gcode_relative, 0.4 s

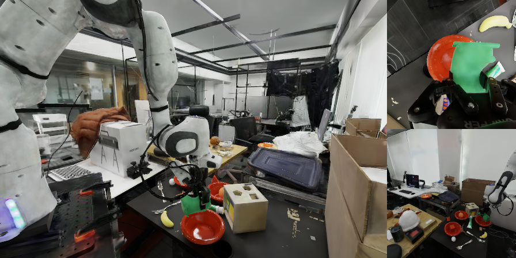R 500 -121 138, 2 0 -100, 19 98 0, 55. Camera 169 -561 548, 56 81 -20, 82 -57 0

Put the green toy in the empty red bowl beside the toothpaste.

G91 G1 X5.0 Y-10.4 Z-30.0 A0.1 B-0.3 C-0.1 S15.5
